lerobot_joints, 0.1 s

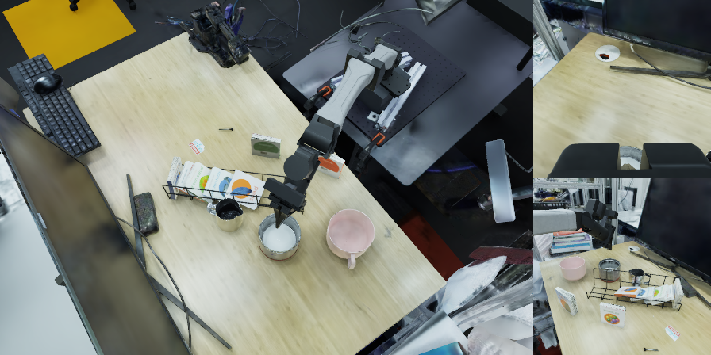R joints 16 148 141 -29 1 0, 639 187 168, 78 22 -58, 27 -96 0, 0. Camera 942 470 1245, -30 -33 -89, -74 67 0
{"j1.pos": 16.5, "j2.pos": 147.8, "j3.pos": 141.3, "j4.pos": -29.1, "j5.pos": 0.6, "j6.pos": 0.2, "grip.pos": 0}

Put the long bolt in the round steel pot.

{"j1.pos": 14.6, "j2.pos": 140.6, "j3.pos": 135.4, "j4.pos": -30.4, "j5.pos": 2.9, "j6.pos": 2.5, "grip.pos": 0}
